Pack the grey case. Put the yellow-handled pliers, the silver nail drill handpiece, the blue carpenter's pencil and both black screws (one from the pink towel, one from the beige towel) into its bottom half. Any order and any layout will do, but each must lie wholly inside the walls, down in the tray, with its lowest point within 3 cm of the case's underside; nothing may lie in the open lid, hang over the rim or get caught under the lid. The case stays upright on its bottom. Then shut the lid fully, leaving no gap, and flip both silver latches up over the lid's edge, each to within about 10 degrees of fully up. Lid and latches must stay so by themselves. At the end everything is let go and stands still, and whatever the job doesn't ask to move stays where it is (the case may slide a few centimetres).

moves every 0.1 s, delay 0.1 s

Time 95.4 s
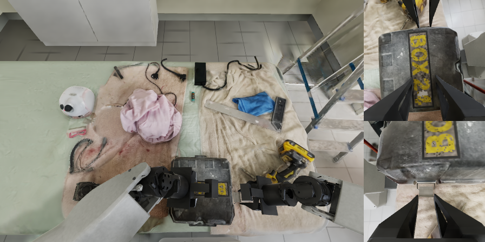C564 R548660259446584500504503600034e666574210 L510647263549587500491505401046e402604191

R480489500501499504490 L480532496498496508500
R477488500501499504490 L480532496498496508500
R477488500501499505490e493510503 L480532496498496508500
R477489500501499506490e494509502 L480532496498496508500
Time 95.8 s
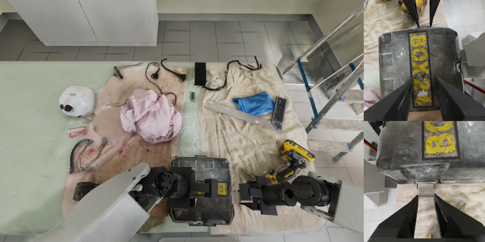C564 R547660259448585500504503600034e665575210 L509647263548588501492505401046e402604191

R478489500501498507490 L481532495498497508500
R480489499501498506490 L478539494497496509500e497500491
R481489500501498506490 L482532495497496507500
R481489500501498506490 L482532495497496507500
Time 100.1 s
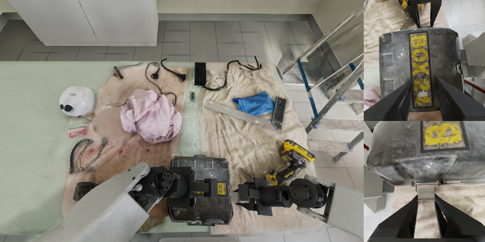C564 R545664259444583501506503600034e664578209 L509647263548588501492506401046e401604191

R497495501500499481500 L482532495497497507500
R496495501500499481500 L482532495497497507500
R496496502500498481500 L482532495498497507500
R495496502500498481500 L482532495498497507500
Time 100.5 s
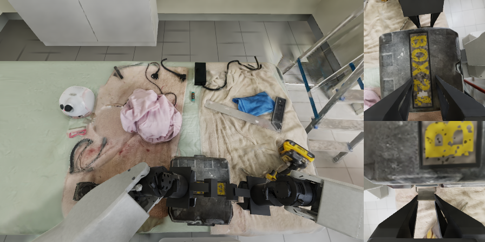C564 R546662259470595499506503600034e659578218 L509647263548588501492506401046e401604191

R495494503501499488508 L482532495497497507500
R497491504501499492500e485448553 L481532495498496508500
R496487505501499494500e487455544 L480532496498496508500
R497486506501499495500e490463533 L480532496498496508500
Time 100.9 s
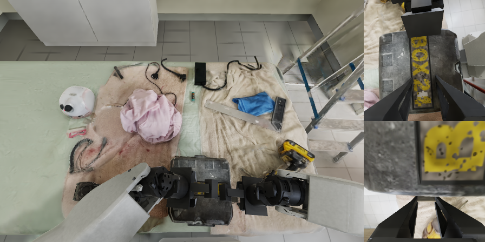C564 R547663258481598499506503600034e654572229 L510647263548587501491506401046e402604191

R497486506502499497518e493473523 L480532496498496508500
R496488505502499498518e496483513 L480532496497496508500
R498492505502499498510 L480532496497496508500
R502498504 L480532496498496508500
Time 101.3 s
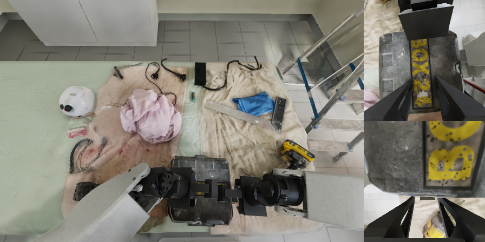C564 R545660258482598499505502600051e652564236 L510647263548588501491506401046e402604191

R504501500 L480532496498496508500
R503500501 L480532496498496508500
R510499500501501506500 L480532496497496508500
R517499499501501514500 L480532496497496508500
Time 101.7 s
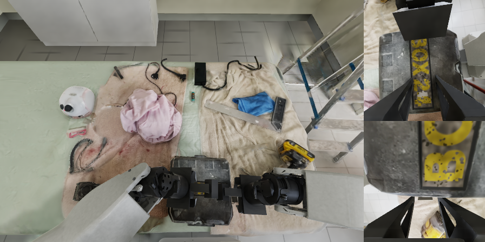C564 R544659259480598500504501600051e653564234 L510647263548588501491506401046e402604191

R524506499500502517492e537505451 L480532496498496508500
R524513498500503517492e532513449 L480532496498496508500
R513518495500502520462e523518453 L480532496497496508500
R509520491499501521466e517518458 L480532496497496508500
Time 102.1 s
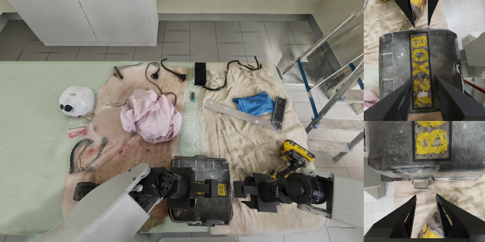C564 R549659261458591502505500600036e663565222 L510647263548588501491506401046e402604191

R507518492499501514481e510516469 L480532496498496508500
R506515494499501508500 L480532496498496508500
R495507496499500503500 L480532496497496508500
R487500499e494517495 L480532496497496508500
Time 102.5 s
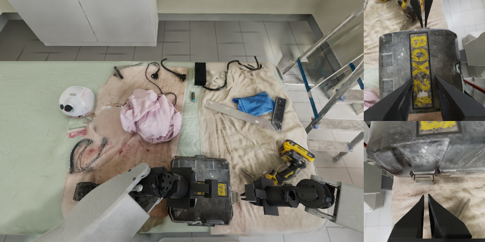C564 R551665259443582502506502600008e667571211 L510647263548588501491506401046e402604191

R486490501e496515492 L480532496498496508500
R492487496e500510490 L480532496498496508500
R495491488 L480532496497496508500
R493489491 L480532496497496508500
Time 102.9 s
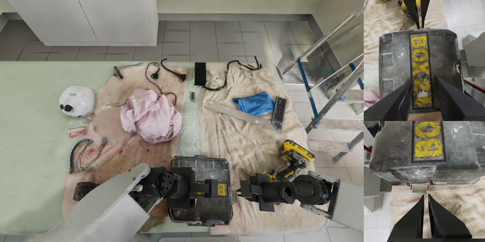C564 R546660262442582504506499600009e665575210 L510647263548588501491506401046e402604191

R490490493 L480532496498496508500
R488492493 L481532496498496508500
R489494494 L481532496498496508500
R490495494e497507499 L480532496498496508500
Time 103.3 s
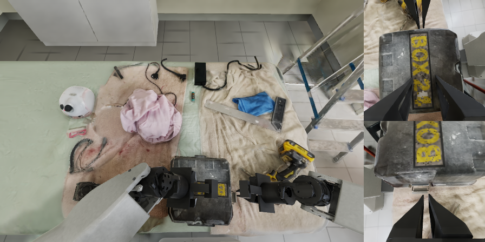C564 R545658261444583505507499600010e665575210 L510647263548588501491506401046e402604191

R488495494498498502500e496508499 L480532496498496508500
R489498492 L480532496497496508500
R490499494 L480532496497496508500
R491499495 L481532496498496508500
